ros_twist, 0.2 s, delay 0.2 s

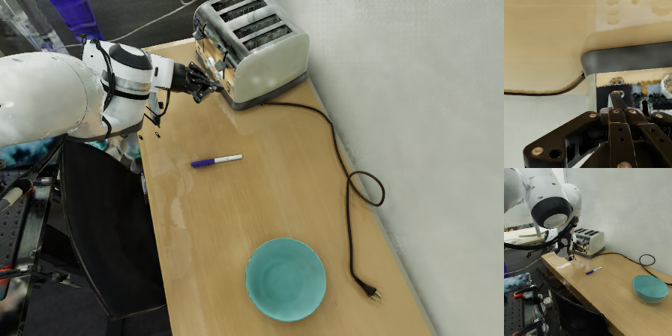R 617 360 79, 79 18 -58, -22 97 0, 0. Camera 667 -263 804, 3 45 -89, 100 -6 0

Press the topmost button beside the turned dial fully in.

twist: {linear: {x: 0.017, y: 0.010, z: -0.001}, angular: {x: 0.01, y: 0.00, z: 0.01}}
gripper: {position: 0.000}
